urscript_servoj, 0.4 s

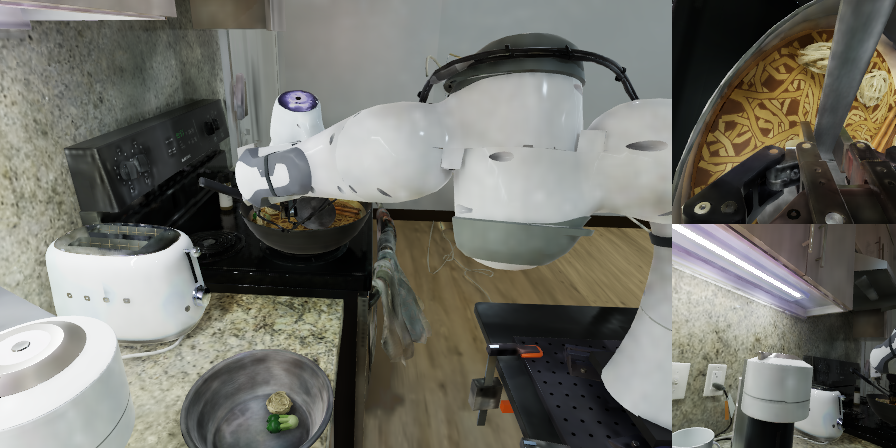R joints 31 77 -74 -99 74 143 99, 629 -415 114, 21 -54 -82, 24 -78 57, 19. Camera 462 489 491, 4 -91 -41, -100 -5 0
servoj([0.5405, 1.3456, -1.2940, -1.7359, 1.2864, 2.4923, 1.7320])
rq_move(200)

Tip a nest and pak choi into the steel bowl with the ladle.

servoj([0.6514, 1.3460, -1.2952, -1.8335, 1.3042, 2.5317, 1.7428])
rq_move(255)
